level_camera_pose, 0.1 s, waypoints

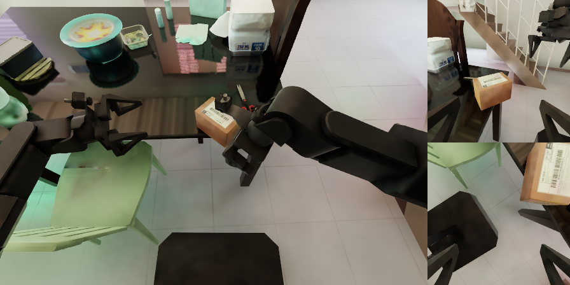R 64 389 215, -29 94 19, 54 0 84, 99. L -184 380 287, 95 3 31, 31 -1 -95, 99. Base. Camera 577, 0 87 50, 100 0 0
R516597304471594519554500584099 L454595322595503531531499405099 B500500500

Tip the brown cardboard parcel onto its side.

L454595322595502531531499405099 B519502499
